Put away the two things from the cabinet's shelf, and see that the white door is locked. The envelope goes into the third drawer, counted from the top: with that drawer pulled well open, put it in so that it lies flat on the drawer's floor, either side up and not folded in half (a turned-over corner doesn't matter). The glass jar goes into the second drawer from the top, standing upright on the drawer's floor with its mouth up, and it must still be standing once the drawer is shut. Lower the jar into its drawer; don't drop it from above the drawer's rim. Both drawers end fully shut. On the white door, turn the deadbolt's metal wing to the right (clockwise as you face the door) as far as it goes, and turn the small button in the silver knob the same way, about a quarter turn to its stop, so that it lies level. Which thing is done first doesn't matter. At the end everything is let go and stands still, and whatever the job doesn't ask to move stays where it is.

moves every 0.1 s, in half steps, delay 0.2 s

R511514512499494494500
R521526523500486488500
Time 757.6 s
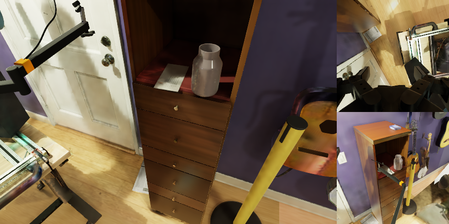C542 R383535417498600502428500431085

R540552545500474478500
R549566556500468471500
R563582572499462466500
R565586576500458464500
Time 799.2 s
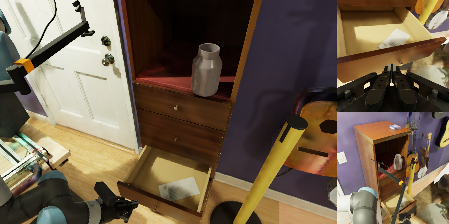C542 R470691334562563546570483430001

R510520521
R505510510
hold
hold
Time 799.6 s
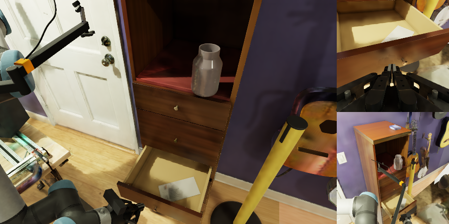C542 R474698336560561551570490429001

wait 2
R505500510
R509500520
R511500527
R511500527
R515500536
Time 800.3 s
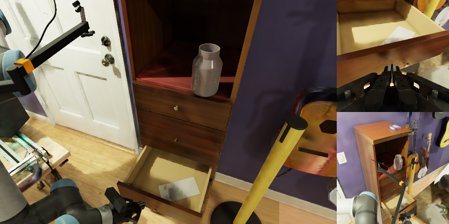C542 R475699338561562551570489429001

R517500547
R524500566
R528500578
R531500585
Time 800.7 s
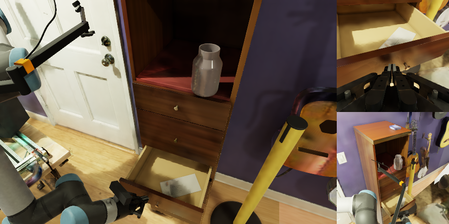C542 R478699345561562550570489429001

R531500585
R531500585
R531500585
R531502585
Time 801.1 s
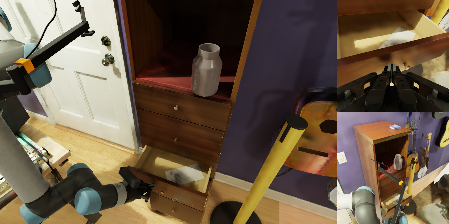C542 R483699359561561550570489429001

R531502585
R528502578
R525502571
R519502558
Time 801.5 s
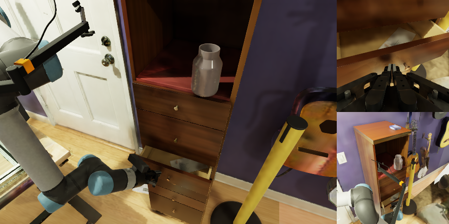C542 R489698374561561550570489429001

R517502551
R513502542
R514502540
R508502524
